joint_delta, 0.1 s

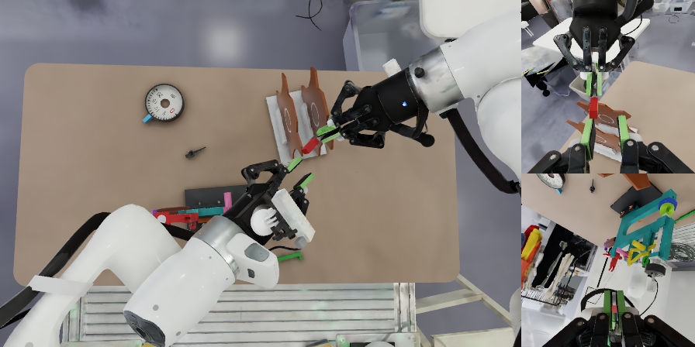R joints -40 54 85 -68 -2 90 79, 602 -149 369, -31 73 -61, -75 -58 -31, 3. L joints 44 5 -85 -120 26 185 -6, 532 -97 386, 63 -66 -42, -77 -62 -17, 25. Camera 476 10 1020, 8 -6 -99, 0 -100 6

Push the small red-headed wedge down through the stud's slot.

R519512491533507464517497 L508499492497502503498501
